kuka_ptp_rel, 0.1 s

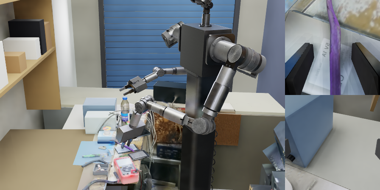R joints 61 -72 -77 -120 27 24 -8, 369 -418 153, 93 1 -37, 2 -100 2, 80. L joints -115 -89 145 -85 -27 74 15, 511 82 21, 15 -39 -91, -94 -34 -1, 34. Camera 990 1676 927, -32 -88 -34, -94 34 0

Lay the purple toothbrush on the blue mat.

L: PTP_REL {A1 -0.13, A2 -0.12, A3 0.01, A4 0.19, A5 0.05, A6 0.03, A7 -0.07}
L: GRIP(27.9)
